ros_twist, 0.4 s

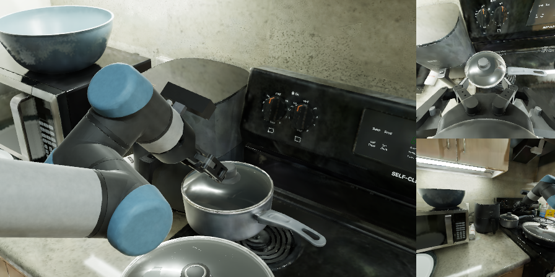R 651 -79 251, 65 -4 -76, -15 -99 -8, 85. Camera 48 -459 700, 75 45 -48, 52 -86 0

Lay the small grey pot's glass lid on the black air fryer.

twist: {linear: {x: 0.081, y: -0.005, z: -0.026}, angular: {x: -0.18, y: -0.29, z: 0.20}}
gripper: {position: 0.085}
